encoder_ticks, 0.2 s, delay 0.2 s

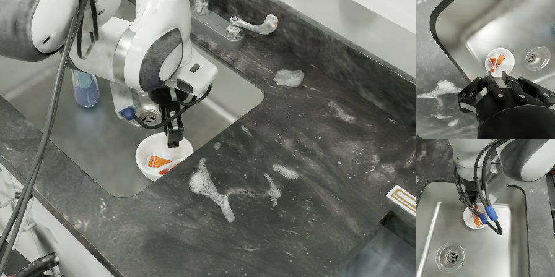R joints 3 19 8 -133 -5 151 52, 513 103 -14, 0 0 -100, 60 80 0, 36. Camera -74 -492 924, 50 43 -75, 65 -76 0
2082,2262,2139,540,1986,3767,2638,36

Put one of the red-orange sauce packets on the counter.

2093,2300,2131,555,1974,3792,2652,36
